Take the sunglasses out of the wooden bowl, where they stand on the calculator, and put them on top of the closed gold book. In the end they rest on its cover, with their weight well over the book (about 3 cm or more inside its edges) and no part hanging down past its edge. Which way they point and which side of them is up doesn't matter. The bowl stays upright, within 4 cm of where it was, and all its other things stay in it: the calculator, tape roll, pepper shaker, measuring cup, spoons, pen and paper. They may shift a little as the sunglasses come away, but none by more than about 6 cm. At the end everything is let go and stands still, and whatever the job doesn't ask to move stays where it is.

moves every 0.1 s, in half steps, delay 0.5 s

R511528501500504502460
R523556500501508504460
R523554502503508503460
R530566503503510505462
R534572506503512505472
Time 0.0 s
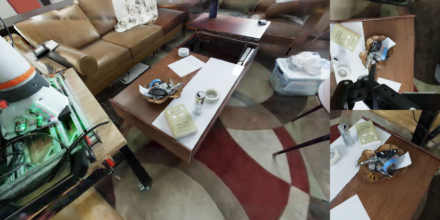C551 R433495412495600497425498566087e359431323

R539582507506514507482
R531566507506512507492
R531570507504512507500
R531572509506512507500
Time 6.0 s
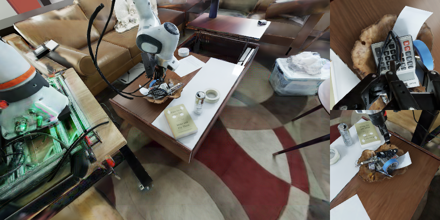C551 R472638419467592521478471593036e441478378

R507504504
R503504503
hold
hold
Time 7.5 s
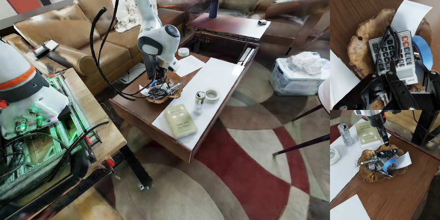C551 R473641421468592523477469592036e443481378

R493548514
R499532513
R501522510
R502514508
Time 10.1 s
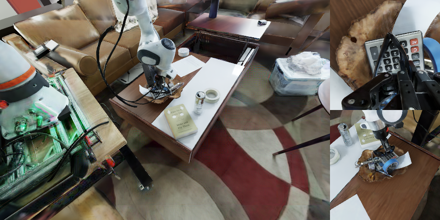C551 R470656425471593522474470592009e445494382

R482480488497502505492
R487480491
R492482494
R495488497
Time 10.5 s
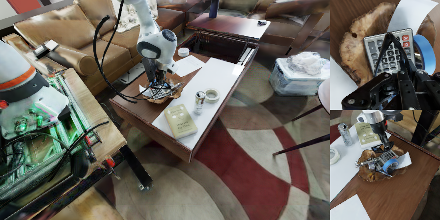C551 R472647425471593523474469591009e443485380

R497494497
hold
R501504498
R502506500
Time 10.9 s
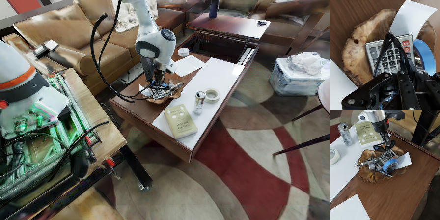C551 R470645423470593522475470592008e443484380

R502504500
R502504501
R502504501
R503504503
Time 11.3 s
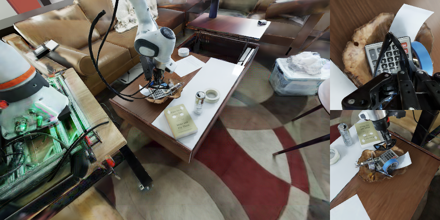C551 R469644423469593522475470592008e442482380

R501504504
R501504504
R515500486500506498492
R527498470499514496492
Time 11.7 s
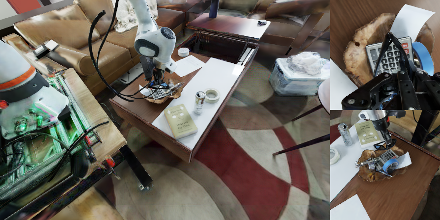C551 R469644423469593521475470592008e442482379

R544494447498524490492
R556492430497532486492
R546490439497530486492
R543488435497532486492
R546486437496536484492
R541486442496534484492
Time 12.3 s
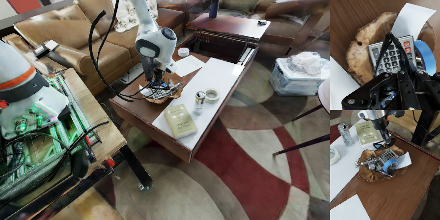C551 R471644421470593522478471593008e443482378

R544490437494536485492
R547494432494538485492
R544496437494534485492
R545502435494536485492
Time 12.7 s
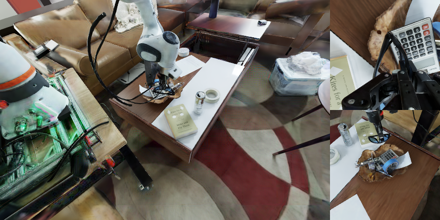C551 R479644410478595524491474596008e446481373

R546510430494538483492
R542516438494536485492
R541532436494536485492
R543544435494538483492
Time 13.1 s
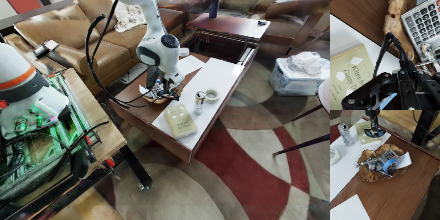C551 R487644401488596524506476597008e448481369

R543546443494534485492
R542560448494534485492
R540564455494532485492
R534560464495526487492
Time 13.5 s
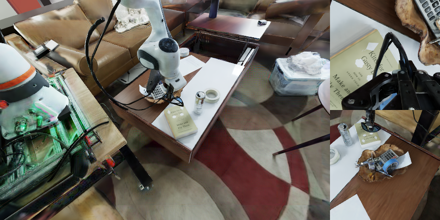C551 R494645391499597523522478595008e450482363

R526562473495518489492
R521558478494510491492
R516552483494506493492
R514540488494504493492
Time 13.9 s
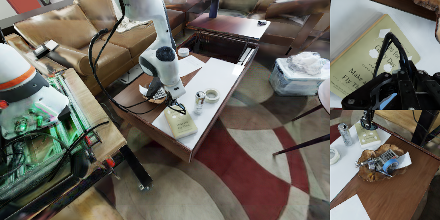C551 R499649383507598521535478591008e454487356

R510534491495502495492
R508530492495500495492
R508528490495498495492
R506526490495498495492
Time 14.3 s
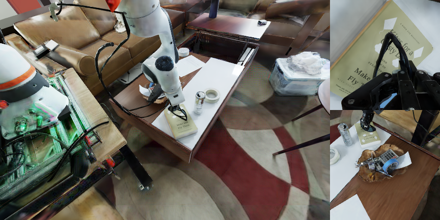C551 R503657378513597519545477586008e457497350

R505526488495498495492
R503528489495498495492
R503526489495498495492
R504522491495496495492
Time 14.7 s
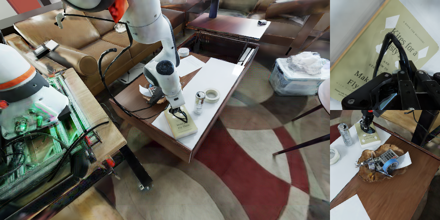C551 R504661378514597518547477585008e458502349

R504518493495496495492
R504514493495496495492
R504512493495496495492
R502510493495496495492
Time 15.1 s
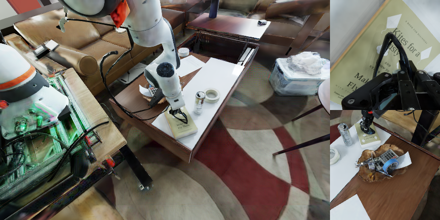C551 R504663378514597518547477585008e458504349

R502510493495496495492
R500510494
R501508496
R501504496
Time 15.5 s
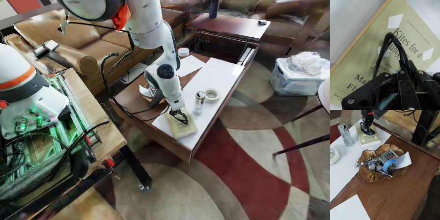C551 R504664378514597518547477585008e458505349

hold
hold
hold
hold
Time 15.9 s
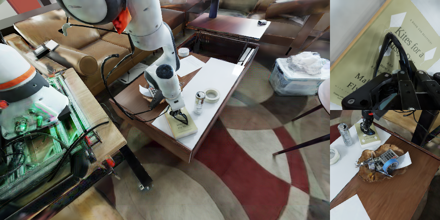C551 R504665377516597516545478586008e458507349

hold
hold
hold
hold
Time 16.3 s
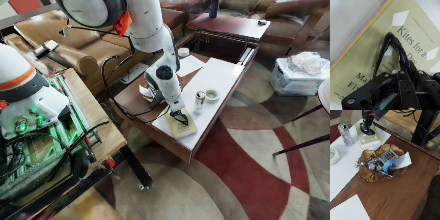C551 R505666377516597516545478587008e458508349

hold
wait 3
R500496500500500502528
R500496500500500502528
R500496500500500500527
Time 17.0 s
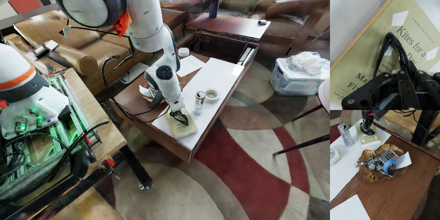C551 R505666377516597516545478586008e458508348

R500494502500498500517
R498494500500498500507
R496492501
R491474498
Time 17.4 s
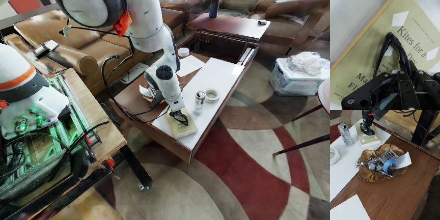C551 R504666376516597516546478586014e458508348

R486454493
R481422488
R475396482
R472382478
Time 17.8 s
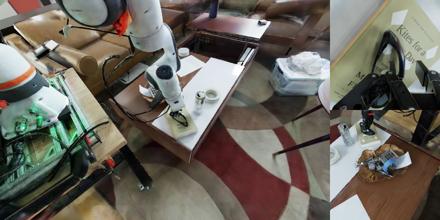C551 R505665376517597516545478586036e458507348

R467380475
R468410479
R469444485
R473474492
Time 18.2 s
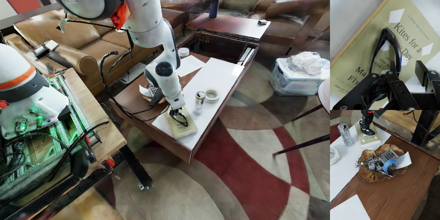C551 R505660376517597516545478587035e458502348

R476492496
R483498498
R487498499
R494496500
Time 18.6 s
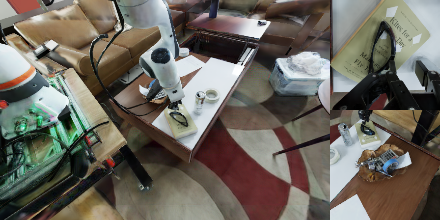C551 R504646374518597516545478587035e456489345

R498496500
R500496500
hold
hold
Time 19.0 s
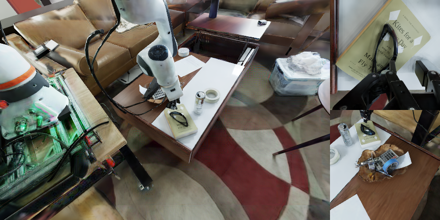C551 R502644373517597515545479587035e455486345

hold
hold
hold
hold
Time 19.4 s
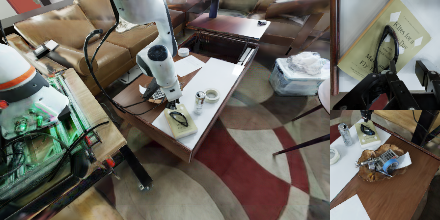C551 R501644373516597516545478586035e455486344

hold
hold
hold
hold
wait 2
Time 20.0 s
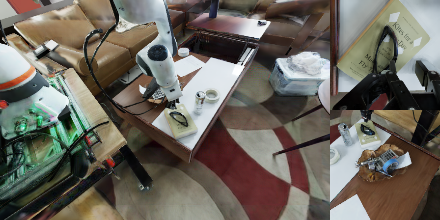C551 R501643373516597516545478587035e455486343

hold
hold
hold
hold
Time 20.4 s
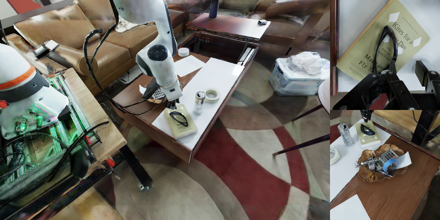C551 R501643373516597516545478587035e455486343

hold
hold
hold
hold
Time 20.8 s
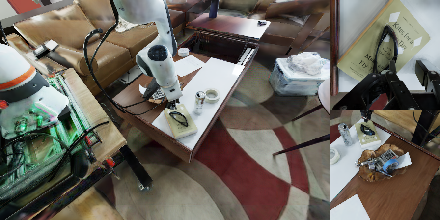C551 R501643373516597516545478586035e455486343

done
